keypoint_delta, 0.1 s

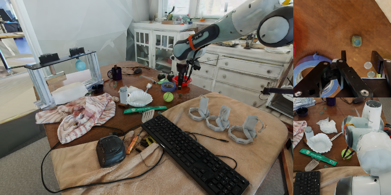R 211 454 896, -2 100 1, -22 0 -98, 43. Camera 522, -1 51 86, 100 2 0

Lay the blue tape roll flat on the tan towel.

R492492518467497506464497516
